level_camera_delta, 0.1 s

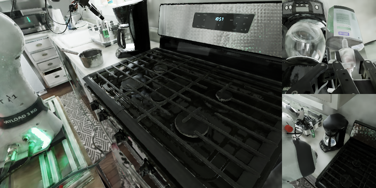R -284 125 1064, 56 81 16, -24 -2 97, 28. Camera 367, -7 60 79, 99 12 0

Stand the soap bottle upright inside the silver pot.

R466493402498508501472
